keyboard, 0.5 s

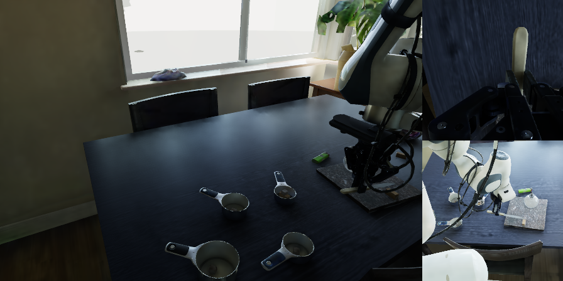R 373 402 539, -11 99 -7, -34 3 94, 13. Camera 483, 0 45 89, 100 0 0

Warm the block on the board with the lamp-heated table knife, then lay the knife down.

> f15 s1 x13
